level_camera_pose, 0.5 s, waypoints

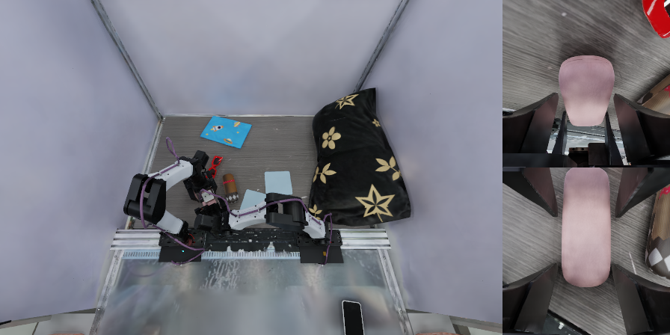R -195 931 303, -40 57 72, 88 0 48, 79. L -235 924 378, 0 100 1, 88 0 48, 81. Camera 954, -1 87 50, 100 1 0
R451733326460557572588500548079 L441731345500600501588500548081

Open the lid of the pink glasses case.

R451733326460557572587500548049 L441731345500600501588500548048
